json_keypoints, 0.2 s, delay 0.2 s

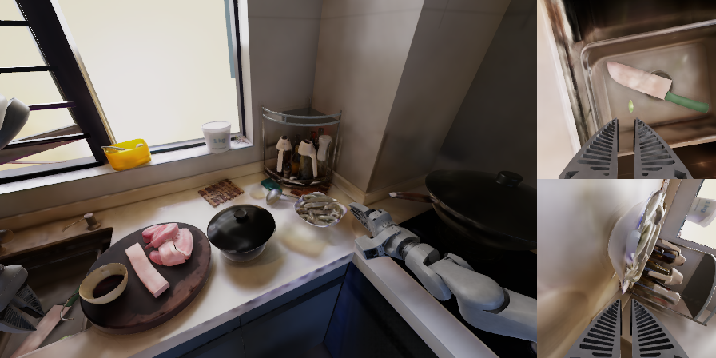R 633 -277 73, 95 21 -25, 14 41 90, 15. L 304 609 -5, 0 -2 -100, 97 25 0, 26. Base. Camera 48 24 582, 84 0 -55, 0 -100 0
{"right": {"points": [519.6, -302.5, 102.7, 630.6, -284.4, 57.3, 635.6, -270.0, 88.9]}, "left": {"points": [304.1, 611.1, 114.9, 326.3, 614.7, -5.2, 281.9, 603.0, -5.0]}, "base": [0.0, 0.0, 0.000]}

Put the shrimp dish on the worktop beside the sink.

{"right": {"points": [518.9, -316.1, 103.7, 627.6, -289.9, 56.8, 631.9, -275.1, 88.1]}, "left": {"points": [304.1, 611.2, 115.0, 327.6, 615.2, -5.1, 280.9, 602.8, -4.9]}}
